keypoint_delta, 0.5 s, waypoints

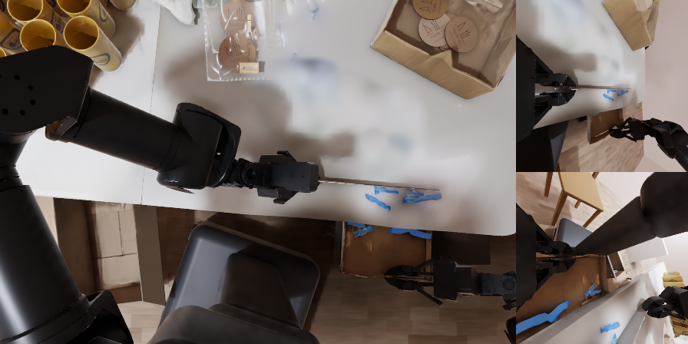R 346 886 -213, -79 61 -7, 11 25 96, 3. L 151 823 10, 72 70 -5, -8 1 -100, 3. Camera 851, 4 100 3, 100 -4 0

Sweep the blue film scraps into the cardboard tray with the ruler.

R500500500501501504500499495 L499497449498502504497502495
